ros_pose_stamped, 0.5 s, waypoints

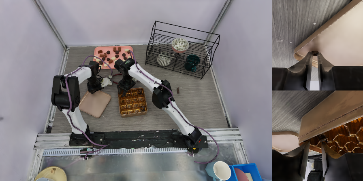R 291 108 59, -15 15 -98, -60 -80 -3, 25. L 321 316 17, -1 1 -100, -95 -31 0, 11. Camera -133 0 939, 45 2 -89, 2 -100 -1
right_pose: {position: {x: 0.2914, y: 0.1077, z: 0.0587}, orientation: {x: -0.943, y: 0.314, z: 0.095, w: 0.049}}
right_gripper: {position: 0.0251}
left_pose: {position: {x: 0.3212, y: 0.3162, z: 0.0171}, orientation: {x: -0.811, y: 0.586, z: 0.004, w: 0.000}}
left_gripper: {position: 0.0113}

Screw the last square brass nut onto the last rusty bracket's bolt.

right_pose: {position: {x: 0.2922, y: 0.1051, z: 0.1042}, orientation: {x: -0.944, y: 0.309, z: 0.072, w: 0.084}}
right_gripper: {position: 0.0248}
left_pose: {position: {x: 0.3309, y: 0.3035, z: 0.0534}, orientation: {x: -0.842, y: 0.539, z: -0.032, w: 0.014}}
left_gripper: {position: 0.0000}
